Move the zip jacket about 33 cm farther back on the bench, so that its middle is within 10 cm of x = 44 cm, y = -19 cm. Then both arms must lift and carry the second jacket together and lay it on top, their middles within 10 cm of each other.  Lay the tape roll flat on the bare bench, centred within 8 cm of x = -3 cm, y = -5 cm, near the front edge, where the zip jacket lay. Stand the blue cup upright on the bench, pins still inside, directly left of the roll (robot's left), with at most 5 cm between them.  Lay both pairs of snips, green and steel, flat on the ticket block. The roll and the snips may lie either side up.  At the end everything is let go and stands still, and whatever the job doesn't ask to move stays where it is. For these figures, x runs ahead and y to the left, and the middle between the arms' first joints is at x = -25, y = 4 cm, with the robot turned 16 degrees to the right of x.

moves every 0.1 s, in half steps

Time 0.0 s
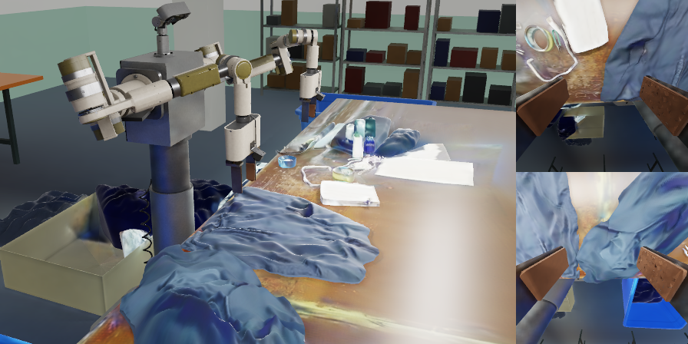C520 R492637602501600502463502407084 L550638779496600499463498407084

R501510504 L502510499500502500500
R502522506 L506516498497502500500
R505546518506502498493 L505538497493506500493
R507564527508502497493 L505556494490510500492
R506590537509502499488 L507580493490514500488
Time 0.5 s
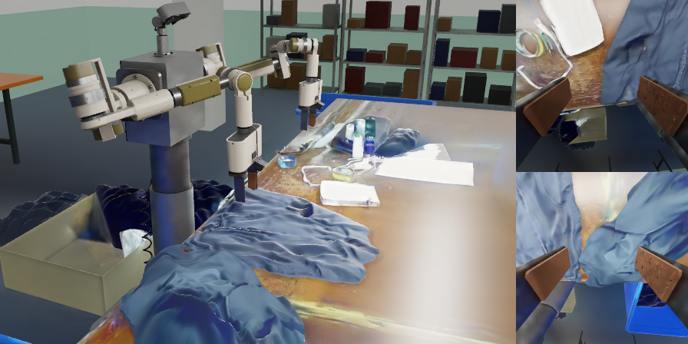C520 R494648608503600506464506407076 L550649777496600495455493411075

R509606545510502498490 L508598490488518501491
R506614547510502498487 L508610490488520504487
R506616547510502498489 L509614491487520502489
R504618548510502498486 L506614491487520502486
R503618549512502499489 L506614491488520504489
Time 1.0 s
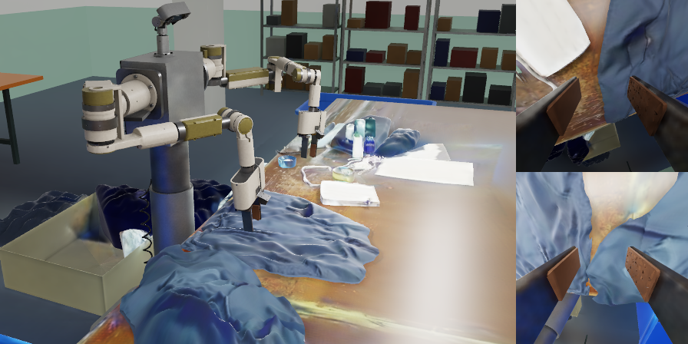C520 R497676620507599515464517408054 L551678773491598484437482424053

R499616552512502499487 L509612491487518502487
R499614552509502499490 L507608493488518501490
R498598543509502499490 L507588495491516501491
R497582534507502500493 L505570494492512503494
R498556518504502499495 L508546497496506501495
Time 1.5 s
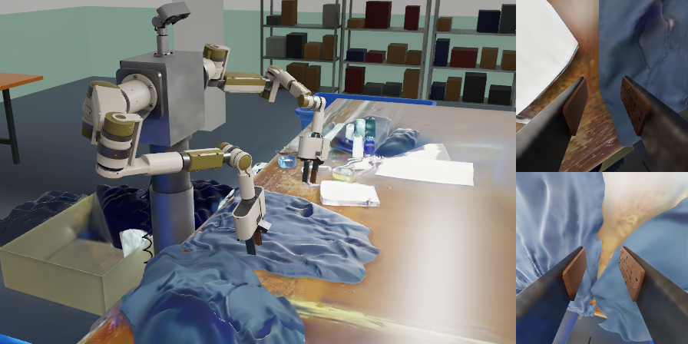C520 R498700632510597523464525410038 L551701771486596477427474437037

R498534514 L507528500497502500500
R498516504 L508510501
R497506500 L507502503
R498502497 L508498501
R498502497 L508498501
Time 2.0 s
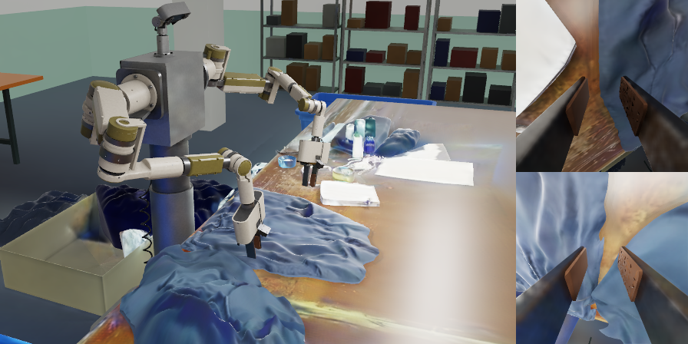C520 R498703633510597523464525410036 L551704770485596476426473438035

L507498503
L507496503
L506498501
L504500502
L501500502
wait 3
R505506504 L498506494498498497500
R511512509 L496514488495498496500
R523524518501504502500 L490530478491494494500
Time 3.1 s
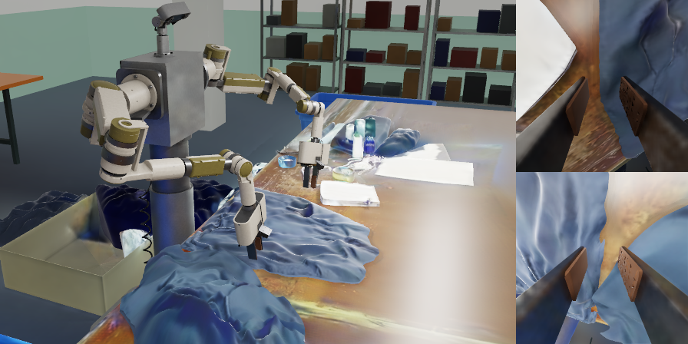C520 R500705634510597523463525411036 L552706768489595472427473437035

R532534524 L487540470488490489500
R520538522 L487542478493494493500
R510538518 L490540485
R505530511 L495532489
R503522508 L497524492
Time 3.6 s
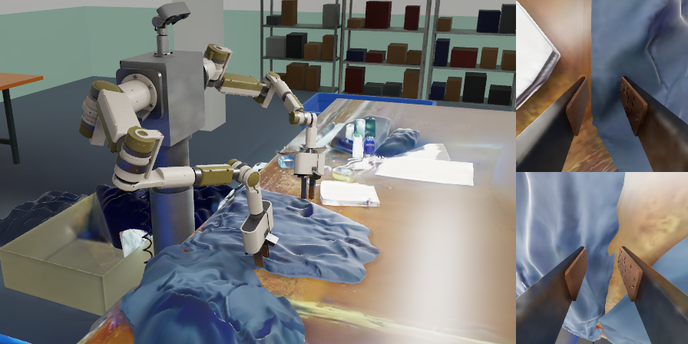C520 R504714638510597523462526411036 L550715763494594468428474436035

R501518504 L498518494
R501516504 L498516494
R500508503500502500464 L498508497500500500465
R500502503500500500464 L499502498500500500465
R499500498500498500484 L501500502500500500485
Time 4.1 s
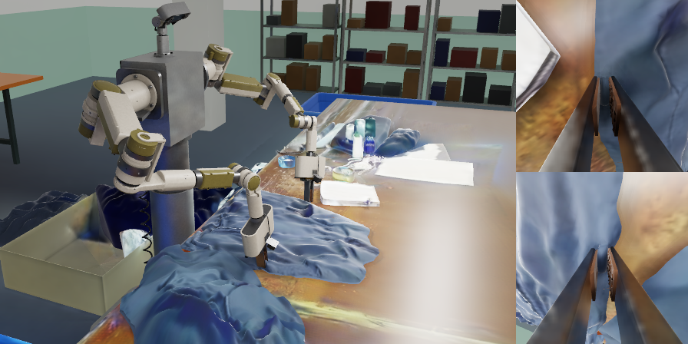C520 R505716638510597523459525412009 L551718763495595468428475435009

R500500500499498498492 L500500500500500500492
R500500500499498498492 L499500498500500500492
R500500503500498500492 L499500498500500500492
hold
hold
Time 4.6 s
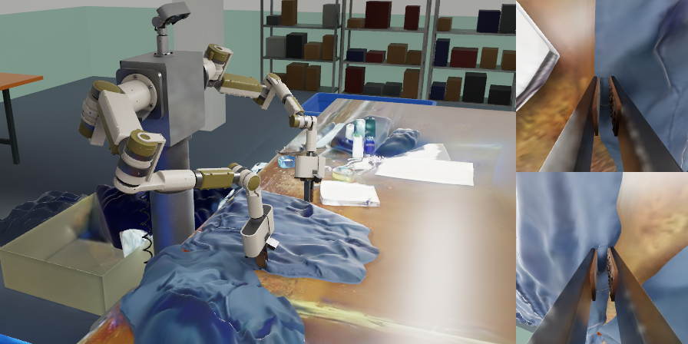C520 R505716638510597523459525412009 L551718763495595469428475435009

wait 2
R504498499 L500490497
R508494501 L504482495
R516490501 L509466489
R520486501 L511454485499500498492
R521484502 L515450482
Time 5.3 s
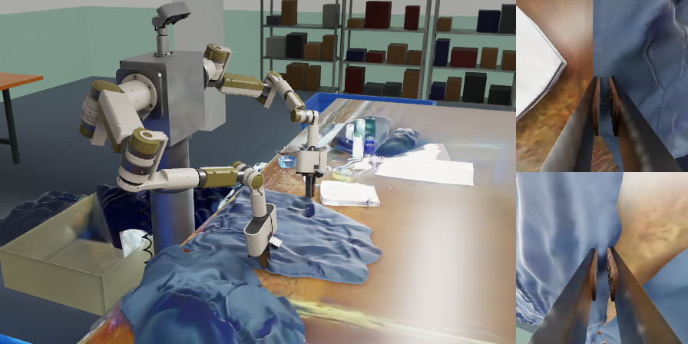C520 R507715637510597522459524412009 L552711762495595469428475435009

R522484504 L512450482
R518488505 L510460486
R512492504 L508472490498502497492
R505496504 L504486492
L502496496
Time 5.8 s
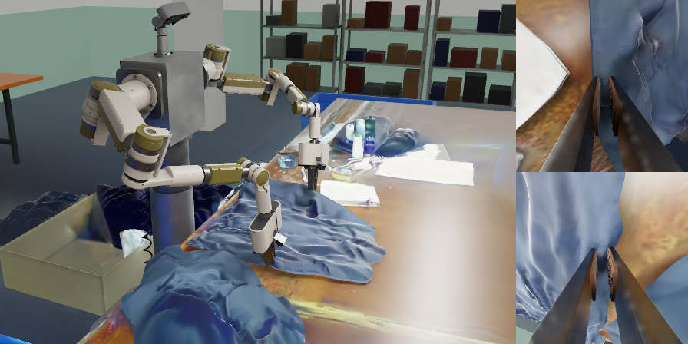C520 R510713637510597522459524412009 L554703759496595468428475435009

hold
hold
hold
R512498499 L510498498
R522498497 L521498495
R546498492 L544496486498500497492
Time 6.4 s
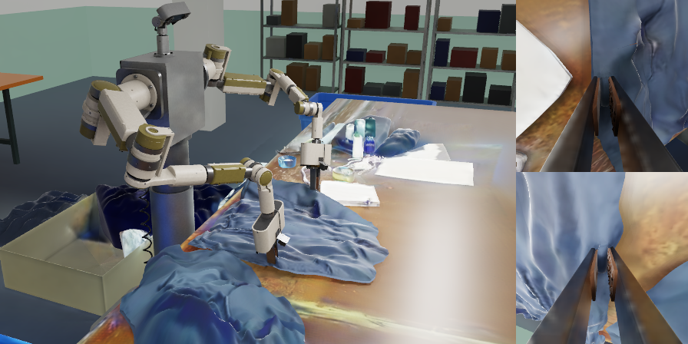C520 R514713637509597522459524412009 L557703758496595468428475435009

R564500487 L564496480
R576498486 L573494476498502494492
R580498486 L578494475498502494492
R577498478 L576496469497500495492
R573498471 L573498461497500495492
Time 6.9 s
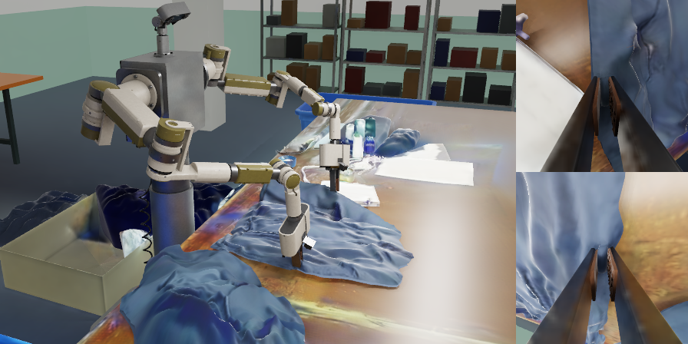C520 R531713632510597523459525412009 L575702753500594466427476435009

R561498462500502500492 L570502456498502494492
R552498459 L565504450498504494492
R540498453500504500492 L558508440498506497492
R535498449500506500492 L553510436498506497492
R527500444 L547512431497506495492
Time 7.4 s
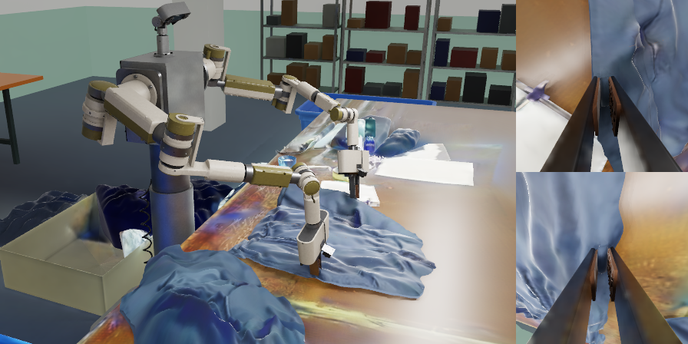C520 R544713620510597522456524413009 L592704740503593464424478438009

R523500442500504500492 L544514430497506495492
R524500440500506500492 L544516430498504497492
R524498440500504500492 L543516429498506497492
R522500444502504499492 L539518434498504497492
R521502449502504499492 L536522440498504497492
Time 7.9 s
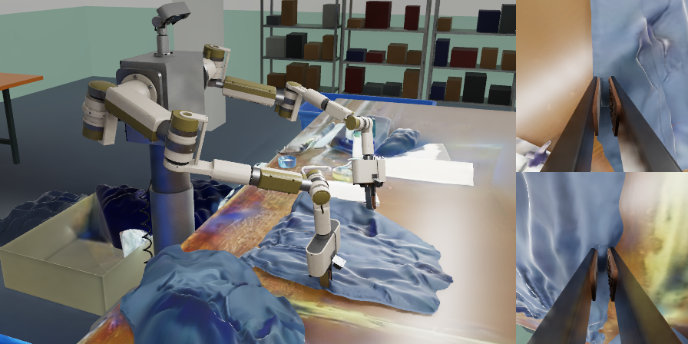C520 R550713602512597522452525416009 L605708722505592461420481444009

R517508461 L530530455
R517512471500502500492 L526538467
R512512482 L518532477497500500492
R508508487 L510524483
R502504496 L504512492
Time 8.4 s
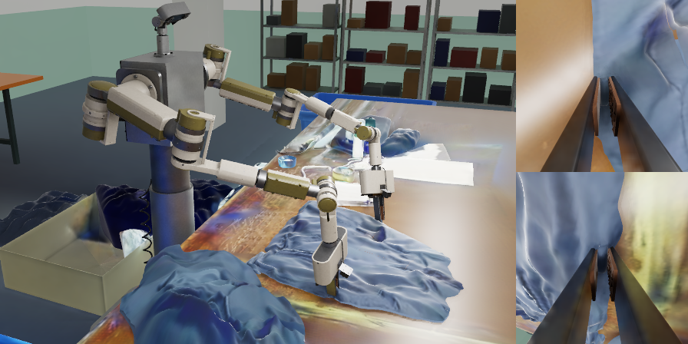C520 R554714596512597522451525416009 L611715716506591460418481445009

L499504496
hold
hold
hold
R501500502500500500514 L499500498500500500514
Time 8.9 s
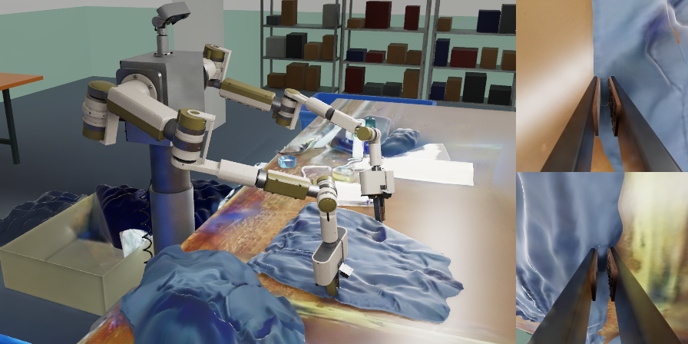C520 R554714596512597522453525416013 L611716715506591460419481445012

R501500502500500500514 L499500498500500500514
R501500504500504500505 L498500497500500500506
hold
hold
hold
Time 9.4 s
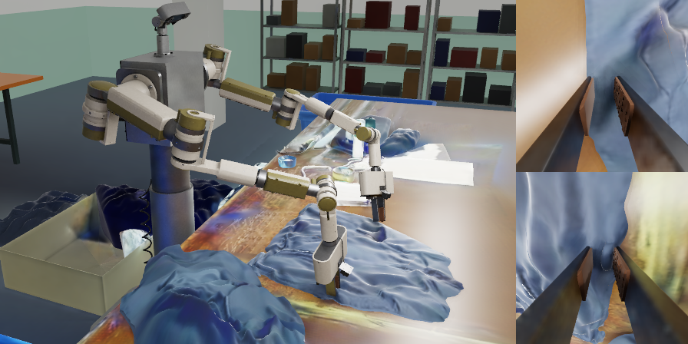C520 R554714597513597522453526415023 L610716714505591459419480445022

R500488500 L501488502
R500478500 L501478502
R502452499 L500454500
R500428497 L500430500
R487430478489512505500 L471420486500502500500
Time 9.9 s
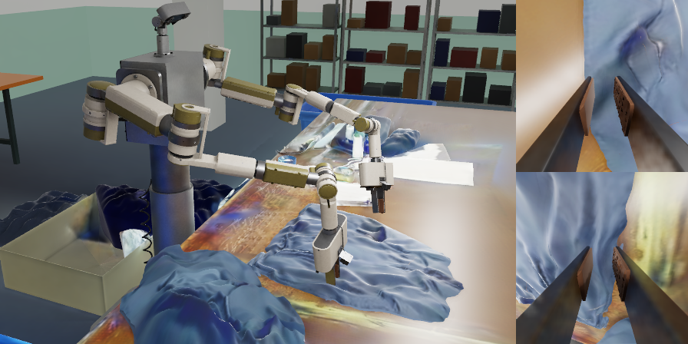C520 R553704597511597521451524416023 L608705713505591459419480445022

R471444459479522512500 L443420474498504501500
R459474445470532516500 L414444465498506504506
R454498437462540519500 L395466454498506504506
R448510436460540520500 L390474450498504504506
R447514437460540520500 L389476449498506504500
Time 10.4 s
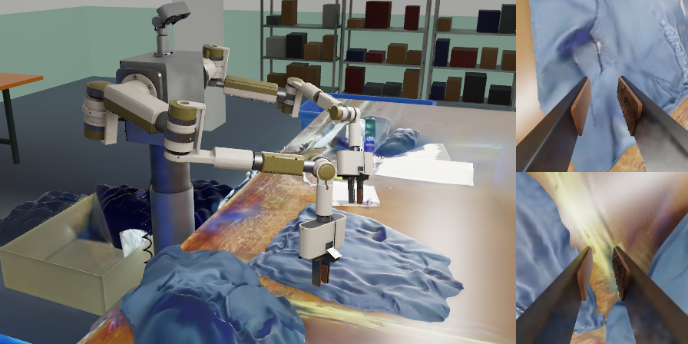C520 R541700581496599488424489436023 L583693702499591458418476449031

R448514439460540520500 L390476450498506504505
R450514439460540520500 L387476450498506504500
R458512451468534517500 L387476450500506503505
R465510464475526513500 L389476449498506504500
R477506474482518510500 L387476447498506504505
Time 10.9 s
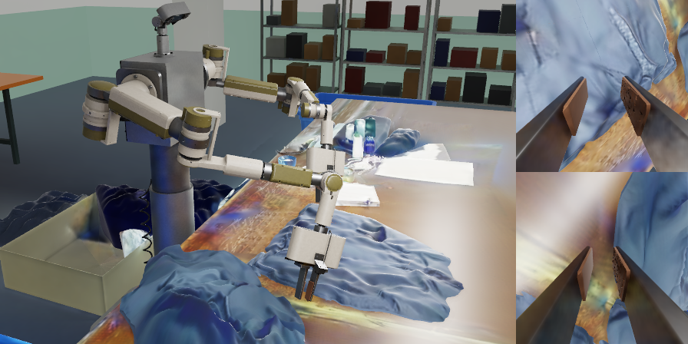C520 R529702567473590464413462470023 L554687689494590457417472452039

R487506485490510507500 L386476448498506504500
R497502495494504502500 L385474446498506504505
L387474447498506504500
L385476446498506504505
L385476446498506504500
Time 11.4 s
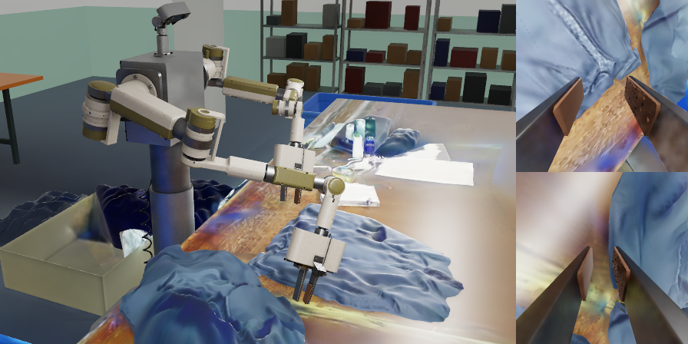C520 R528703566470588462413459474023 L524680675489589456416467456048

L385476446498506504505
L386474448498506504500
L385474446498506504505
L385476446498506504500
L386476448498506504505
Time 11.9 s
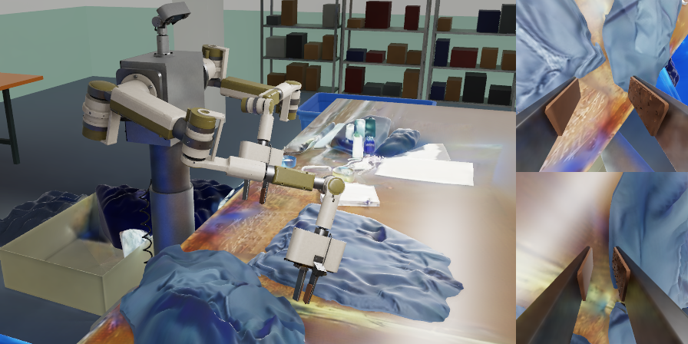C520 R528702566470588462413459474023 L497675663484588455416464460056

L387476450498506504500
L407480458498506504500
L423484466500506503500
L450488477
L465492485
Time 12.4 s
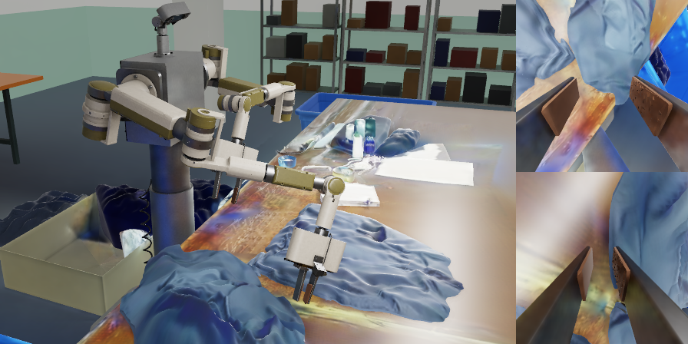C520 R528702566470588462413459474023 L474670653479587455415461464060

L485496493
L496498498
hold
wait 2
R494508495
R489516491500502500500
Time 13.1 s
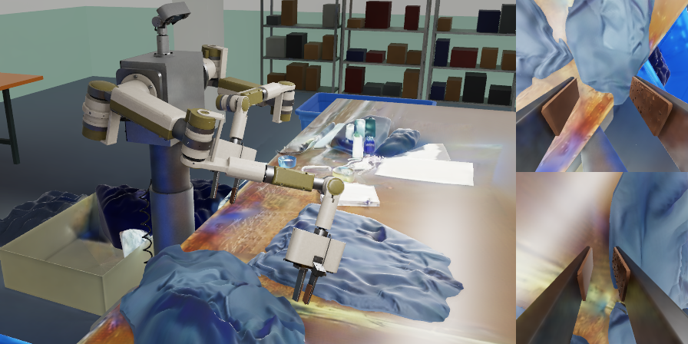C520 R528703566470588462413459474023 L473669653479587455415461464060

R475530478
R468542471501504502500
R469544473
R477540477
R484532484
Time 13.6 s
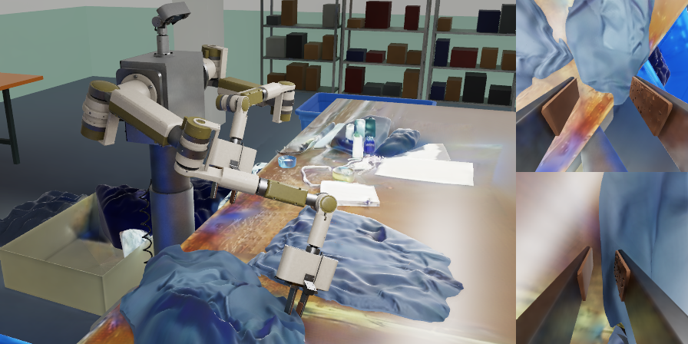C520 R522712561469588463412459476023 L473669653479587455415461464060

R489526491
R493520493
R493516493
R496508498500500500477
R499502498500500500477
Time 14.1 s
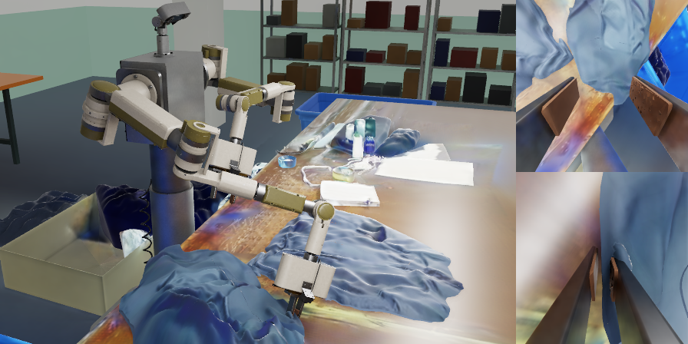C520 R521717559470588463412459475010 L473669653479587455415461464060

R499500498500502500491
R500500500500502500491
R500500500500500500491
hold
hold
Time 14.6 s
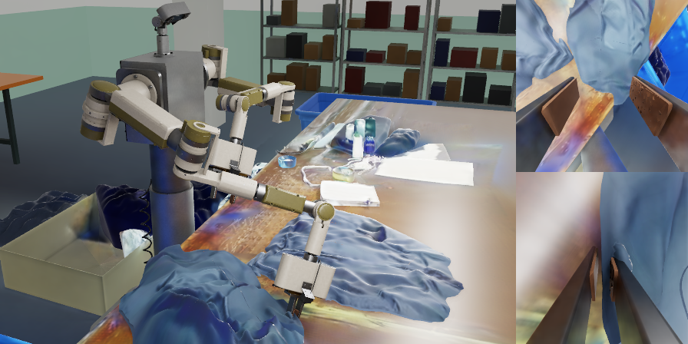C520 R521717558470588463412459475010 L473669653479587455415461464060

hold
hold
R496490505502500496491
R493482507503500493491
R485464510504500488491
R483450517507500485491
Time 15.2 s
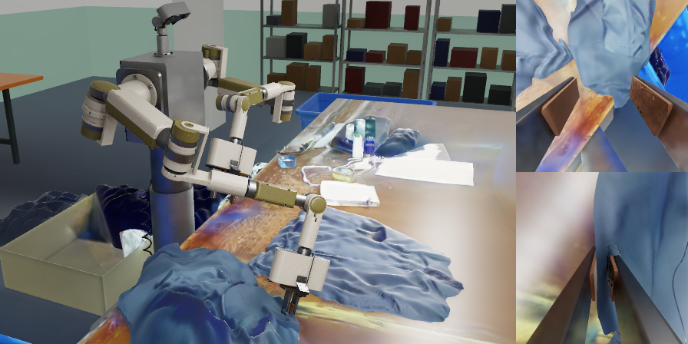C520 R518713562475590466410465474010 L473669653479587455415461464060

R476442514507500483491
R475440513507500483491
R466432511510500479491
R462424512510500476491
R457418508510502476491
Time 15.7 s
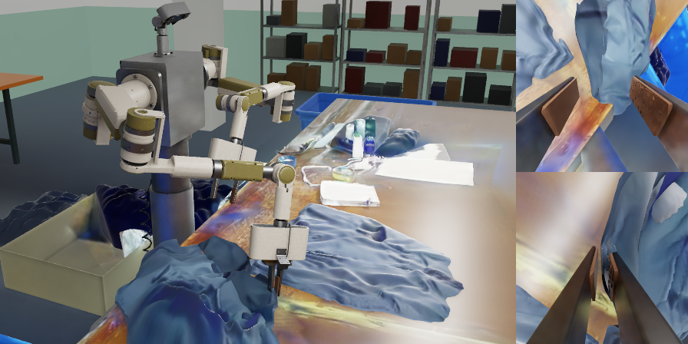C520 R510695566492596474405485471010 L473669652479587455415461464060

R459418511510502476491
R462424509510500476491
R464430508508500477491
R473450504504500485491
R484468501503500491491
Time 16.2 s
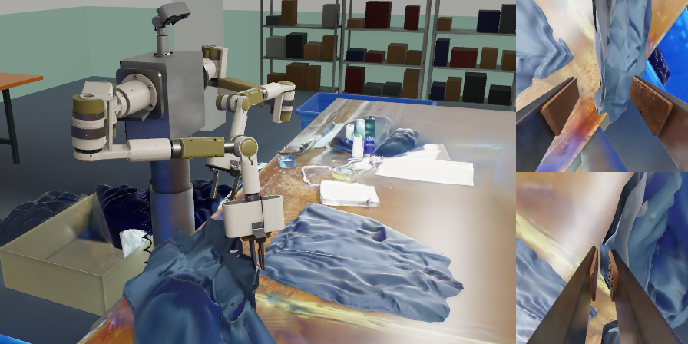C520 R501679569510598481404504472010 L473669652479587455415461464060

R494486502
R498496501
hold
hold
L500510497
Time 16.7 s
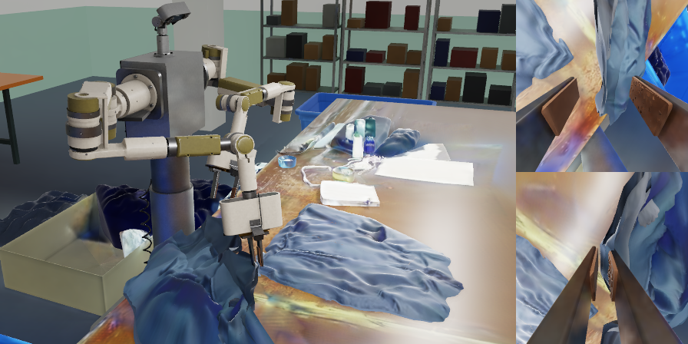C520 R501678569511598481404505472009 L474669652479587455415461464060

L502520496
L503542491
L504560485
L496564481
L491560477
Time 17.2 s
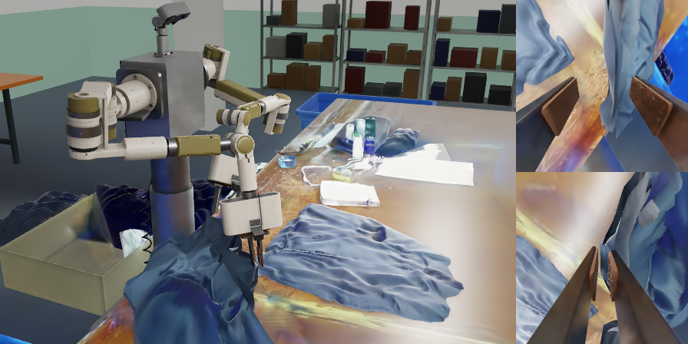C520 R501678569511598481404505472009 L475680649480587455415461464060

L487554475
L484552474
L486540480
L490526485
L495512493498500501460
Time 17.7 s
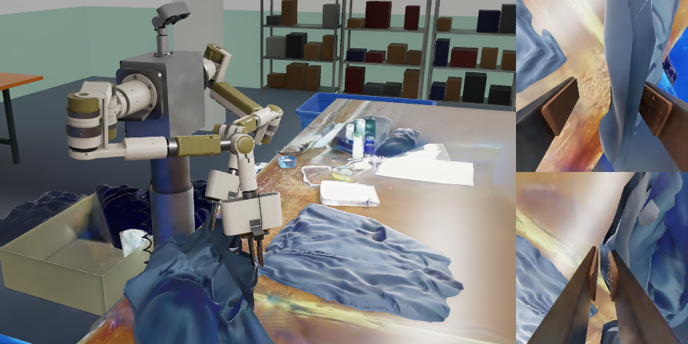C520 R501678569511598481404505472009 L472692643480587455415461463060

L497504500498500501460
L500502500500500500460
L500500500500500500473
L500500500500500500474
L500500500500500500474
hold
L499490498
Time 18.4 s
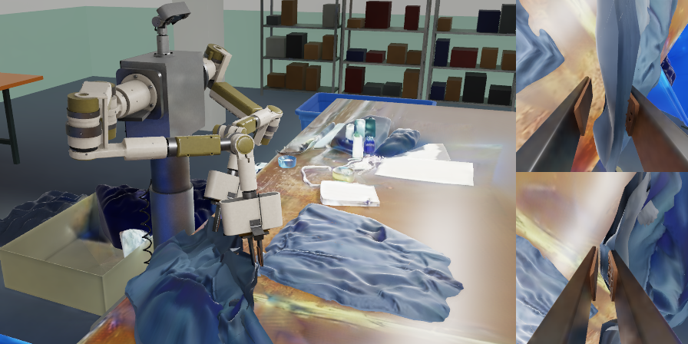C520 R501678569511598481404505472009 L471692643479586454416460464027

L499482498
L493462497
L489444495
L488438494
L489438495
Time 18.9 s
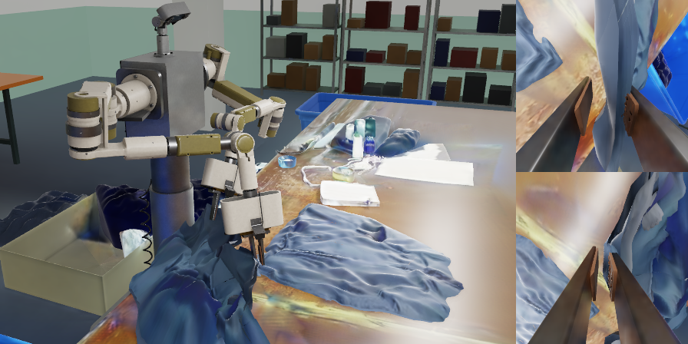C520 R502677569512598481404506472009 L470682643479587455416460464027

L494454495
L497470495
L499486498
L500496500
hold
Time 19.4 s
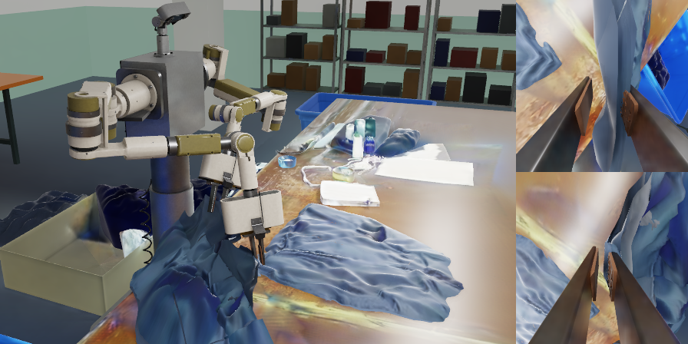C520 R502677569512597481404506472009 L468675642479587455416460463026

hold
R500498500500500500514
R500498500500500500505
R500498500500500500510
R500498500500500500509
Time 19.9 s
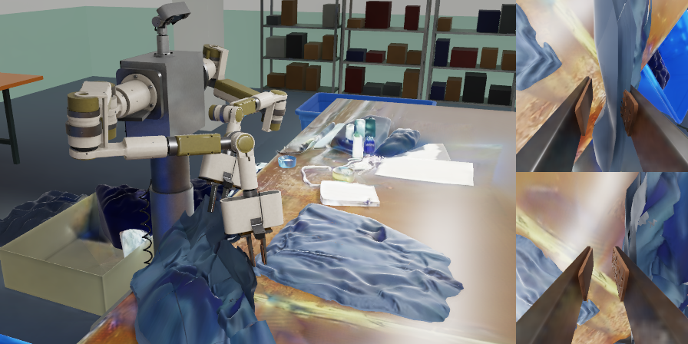C520 R502677569512598481404506472024 L468675642479587455416460463026

R500498497503498505510
R501498494504498509506
R503498491509498516516
R506496491512496521514
R508494490513496522518
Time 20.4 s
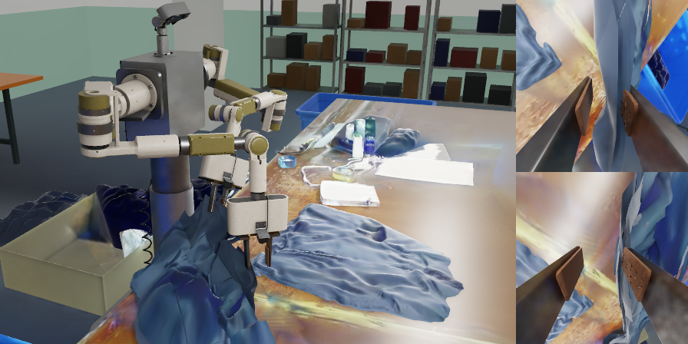C520 R501678567498599489405495470050 L468675642479587455416460463026

R506494488513496522514
R507496493510498518510
R505496497505498511505
R502498499503498505500
hold
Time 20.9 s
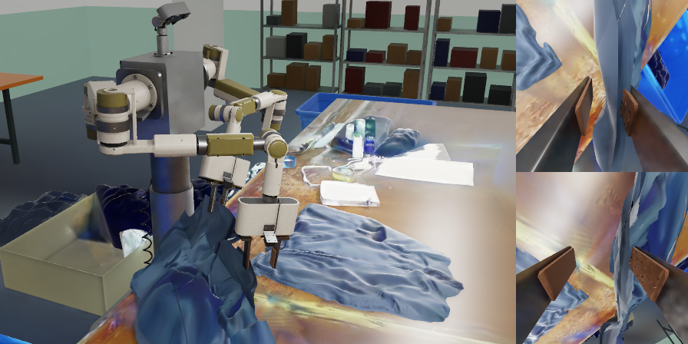C520 R502677565486599495406486468065 L468675642479587455416460463026

hold
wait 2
R500508497
R501516492
R500532486500500503500
R499546481
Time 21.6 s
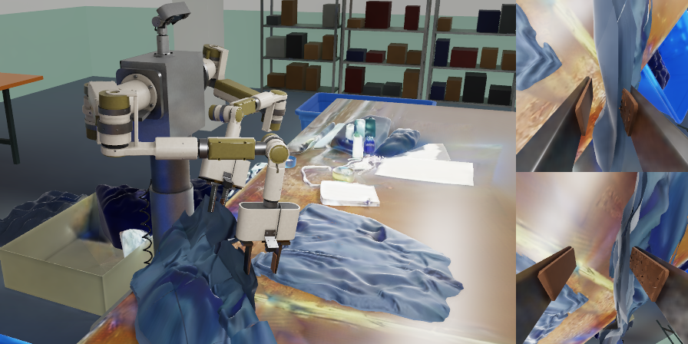C520 R502681563486599495407485467065 L468675642479587455416460463026

R501550480498500504500
R498550480
R499538484500500503500
R498526490
R499512496500502503460
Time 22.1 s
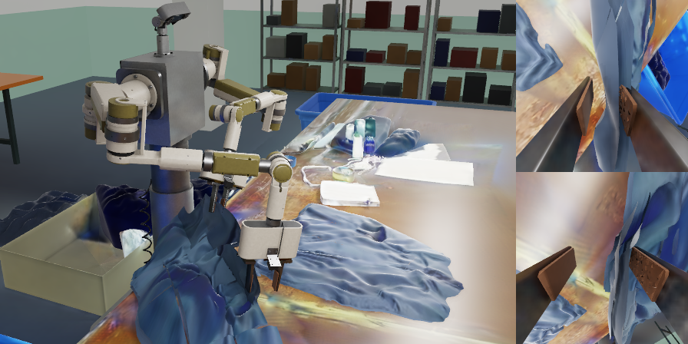C520 R503690560484599495407483466055 L469675642480587454416461463025

R499504498500502503460
R502500499500500500460
R500500500500500500471
R499500498500500500488
R499500498500500500490
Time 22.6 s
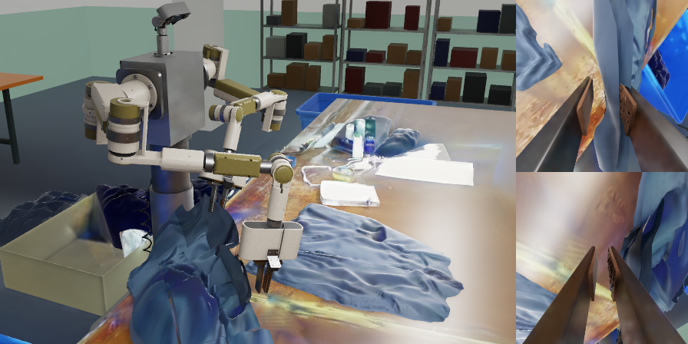C520 R503690560484599494407483467011 L469675642479587455416460464024

R500500500500500500490
R500500500500500500490
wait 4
R500490500 L501492502
R501478502 L501486502502500499490
R501452504500500497490 L503470505502502496490
R501428504 L505456507503504493490
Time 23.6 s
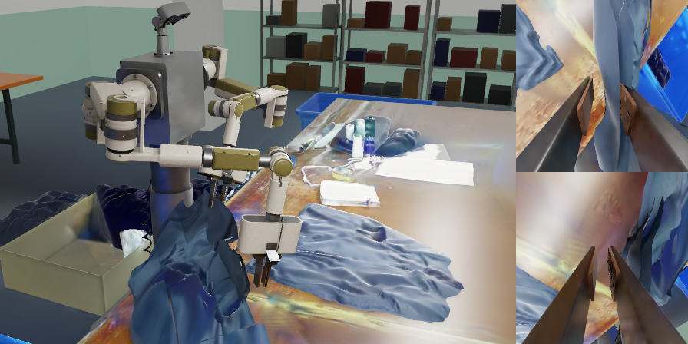C520 R502684560483598494407483467011 L469670643480587456414463465024

R503406505501500494490 L509442509503504491490
R506392508 L508434511503502491490
R505388507501500494490 L509432513503502491490
R506388508501500494490 L511432512503504491490
R504388512501500494490 L512432514503504491490
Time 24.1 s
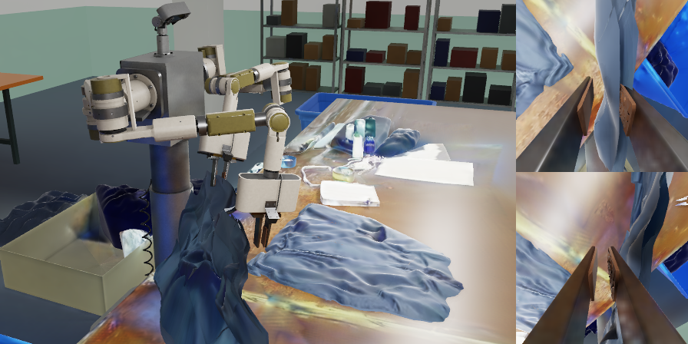C520 R502660561486599496407486466011 L470655646485590459411470467024

R506388515 L513434518503504491490
R506392523501504494490 L518428526503506491490
R507396531501506492490 L523422533502506489490
R506404537503508491490 L531416544502508489490
R506410544503508491490 L538414554504510488490
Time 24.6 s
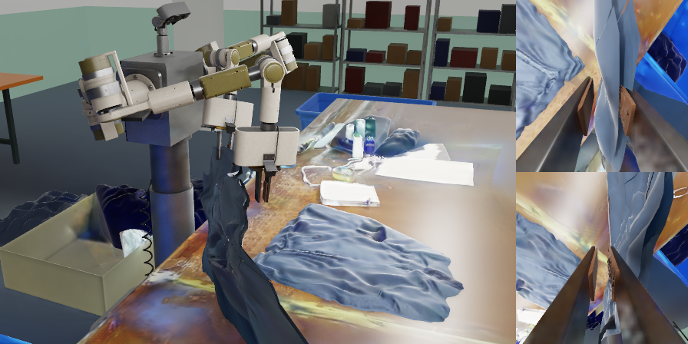C520 R503631570492600499405492471011 L476634655491592463406480472023

R508416550500510490490 L545416561502510486490
R508420558500510490490 L547422564502512486490
R511432565501512492490 L554432570504512488490
R515444570503512493490 L560442573502512489490
R517460573500514497490 L568458577500514493490
